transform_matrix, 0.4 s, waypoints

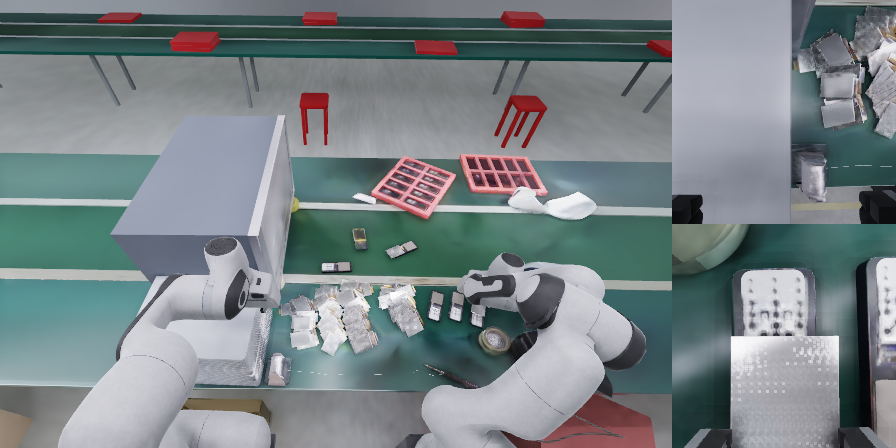R 500 -540 37, 1 2 -100, 37 93 2, 49. L 322 273 301, -3 -1 -100, -1 -100 1, 78. Camera -96 17 1131, 67 0 -74, 1 -100 1
right matrix: -0.927 0.374 0.008 0.500 0.374 0.927 0.022 -0.540 0.001 0.024 -1.000 0.037; gripper: 0.049
left matrix: 0.999 -0.006 -0.033 0.322 -0.006 -1.000 -0.009 0.273 -0.033 0.009 -0.999 0.301; gripper: 0.078

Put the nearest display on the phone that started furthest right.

right matrix: -0.942 0.335 -0.003 0.500 0.335 0.942 0.001 -0.544 0.003 0.000 -1.000 0.028; gripper: 0.046
